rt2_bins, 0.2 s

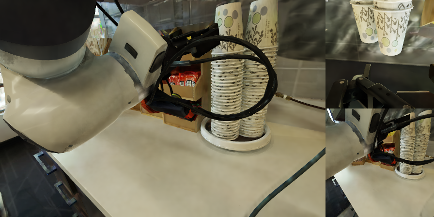R 547 -319 350, 96 -10 28, 10 100 0, 88. Camera 206 -510 342, 67 63 -39, 65 -75 -11

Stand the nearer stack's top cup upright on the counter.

0 151 127 134 128 128 128 0
